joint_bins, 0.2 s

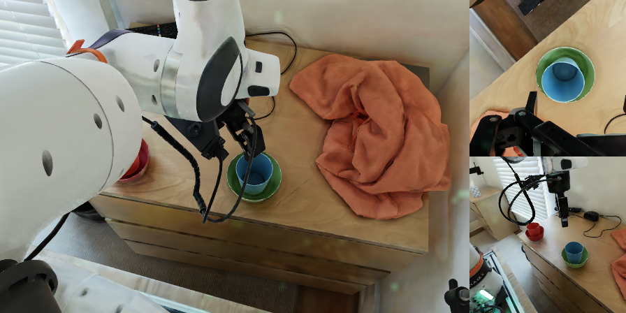R joints -6 -22 -6 -154 -14 129 33, 357 -103 209, -10 -14 -98, 56 81 -17, 88. Camera 2 -202 957, 40 11 -91, 27 -96 0

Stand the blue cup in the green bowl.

128 128 129 128 128 128 128 255
